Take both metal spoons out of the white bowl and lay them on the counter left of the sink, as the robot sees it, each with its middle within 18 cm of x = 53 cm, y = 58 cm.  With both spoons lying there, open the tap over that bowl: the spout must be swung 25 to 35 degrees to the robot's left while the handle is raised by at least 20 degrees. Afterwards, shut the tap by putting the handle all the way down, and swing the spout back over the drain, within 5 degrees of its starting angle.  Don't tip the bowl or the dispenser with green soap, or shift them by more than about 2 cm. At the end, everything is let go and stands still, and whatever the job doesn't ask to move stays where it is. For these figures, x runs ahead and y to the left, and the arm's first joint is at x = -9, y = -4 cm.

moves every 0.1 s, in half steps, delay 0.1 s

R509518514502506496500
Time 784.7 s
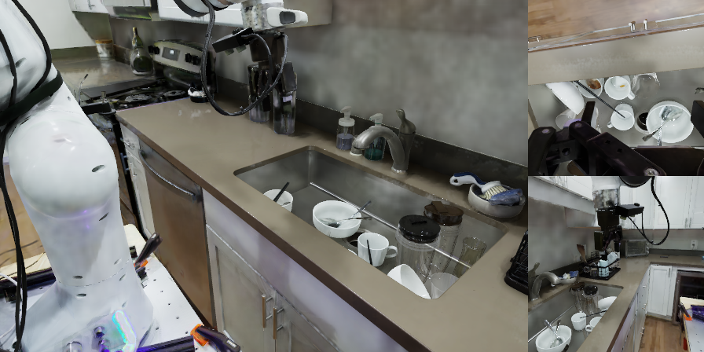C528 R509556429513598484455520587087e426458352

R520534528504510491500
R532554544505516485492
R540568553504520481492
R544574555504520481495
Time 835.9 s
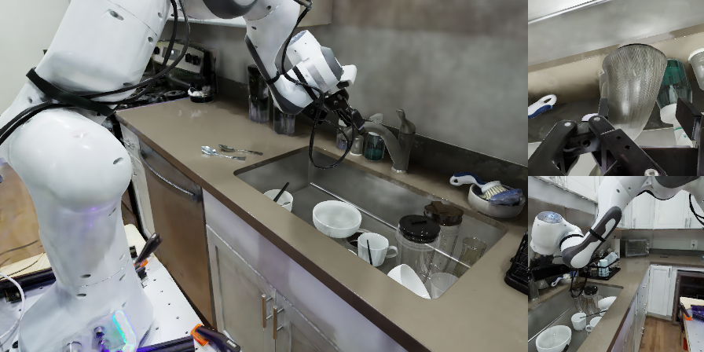C528 R575589495559578520469500595065e477490397

R517508539501512494500
R516508540502512496500
R516508540502512496500
R515508538501510494500
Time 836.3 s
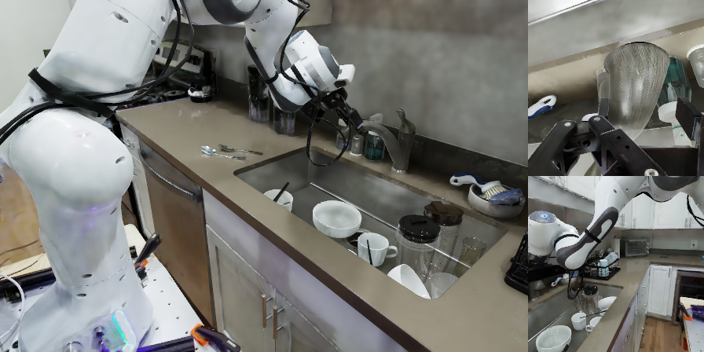C528 R575589498560578517472500596065e477492399

R514508534501508494500
R514508526501506494500
R514506522500506496500
R514506519500506496500
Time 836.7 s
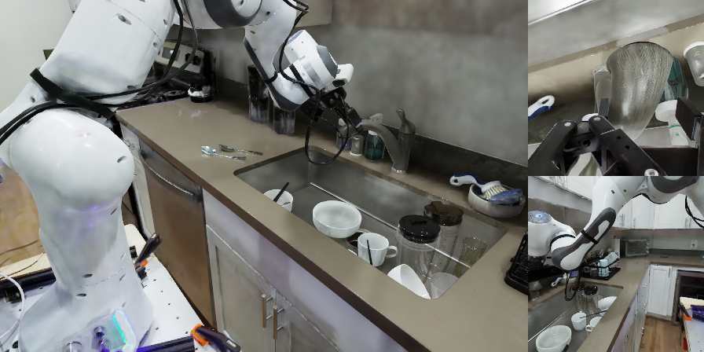C528 R575589500560578516474500597065e477493401

R513506518500506496500
R513506518500504496500
R511506517
R509504514
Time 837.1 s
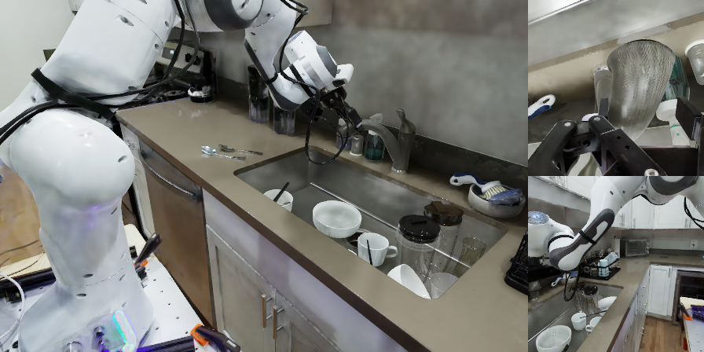C528 R576590501561578515475501597065e477495402

R507502507
R504500502
R503498498
R500496496
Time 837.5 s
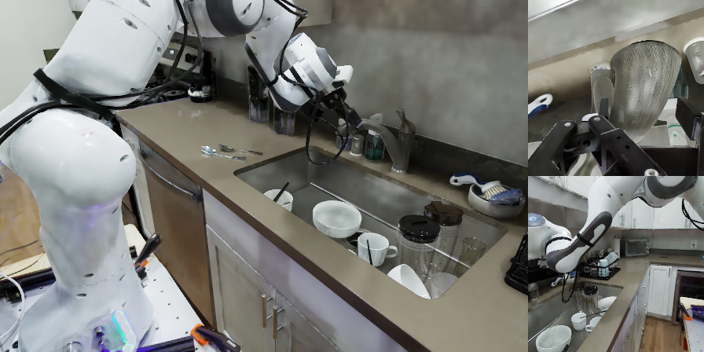C528 R577591503562577515476500597065e477497403

R500496496
R498498497
R497498495
R497498495
R497498495
R497498495
R497498495
R497498495
R497498495
R497498495
R497498495
R497498495
R498498497
R500474496
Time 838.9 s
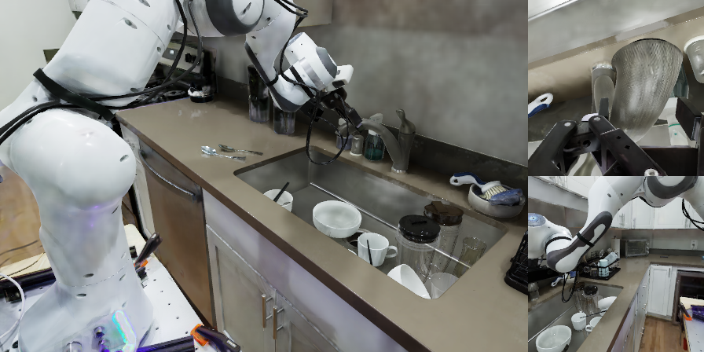C528 R577590502562577515476501597065e477496403

R501448494
R507414484
R508390476
R524408463501486497500
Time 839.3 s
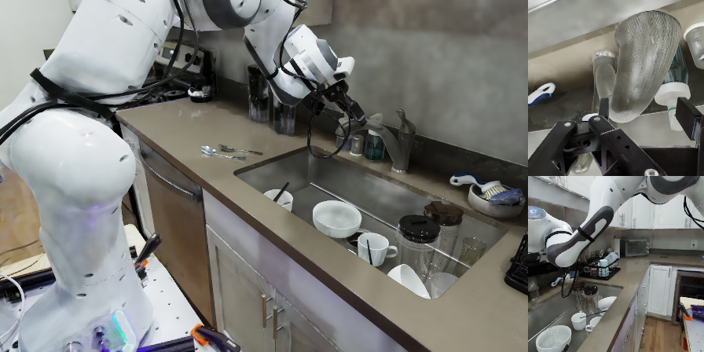C528 R578582502564575515476500597065e476493401

R537436458505472492500
R556470453507462489500
R569492452509456485500
R551504465507466489500
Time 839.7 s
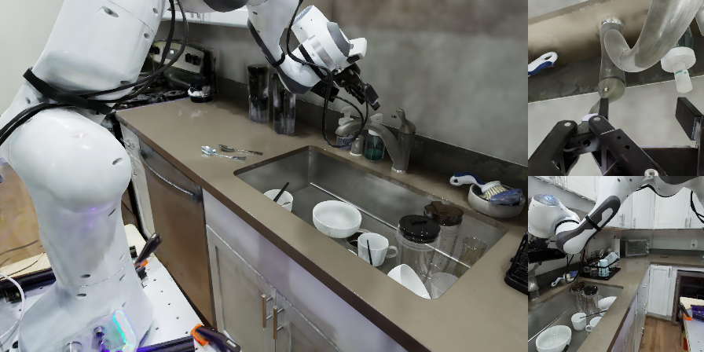C528 R585570496565572524466499594065e477487394

R553502471506464487495
R554498480507460484495
R561502492507462484494
R571514496507468484500
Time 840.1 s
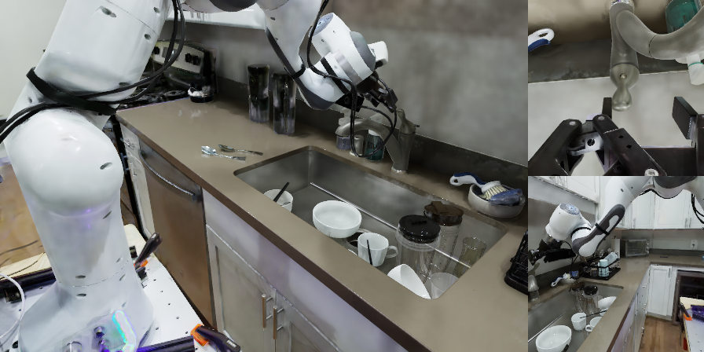C528 R594570489565566537451499587059e482487389

R567532520505478490495
R565540544505486492500
R554536556504490495490
R549528555506492494493
